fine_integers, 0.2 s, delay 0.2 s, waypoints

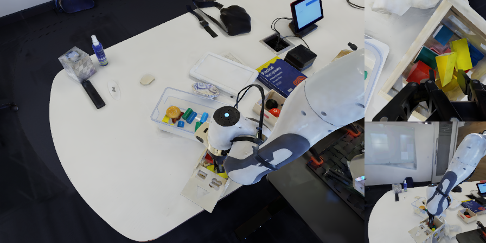R 346 400 109, 0 -3 -100, -88 47 -1, 41. Camera 122 690 968, 45 -28 -85, -55 -84 -1
34628,39978,10862,16128,-26781,350,4142

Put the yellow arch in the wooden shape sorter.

34628,39978,11862,16134,-26788,278,4099
